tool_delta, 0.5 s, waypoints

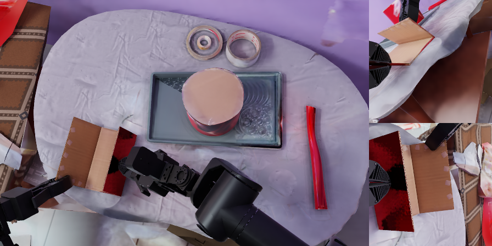R -137 1139 196, -69 68 26, 37 1 93, 0. L -274 1144 161, 71 52 48, -66 73 18, 3. Camera 1182, 0 97 25, 100 0 0

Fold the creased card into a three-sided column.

R505503498499491499500 L500500500500500500497
